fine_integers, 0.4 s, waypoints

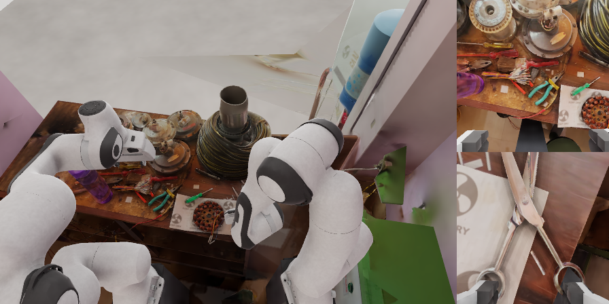R 223 -116 18, 0 1 -100, 15 -99 -1, 54. L 333 300 319, 2 -1 -100, -1 -100 1, 78. Camera -167 -43 1105, 56 0 -83, -3 -100 -2
22330,-11591,1812,-31182,-2375,-71,5353,33298,30008,31908,31299,-199,236,7800

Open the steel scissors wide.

24248,-11061,2625,-31155,-3086,103,5764,33299,30008,31909,31299,-199,237,7800
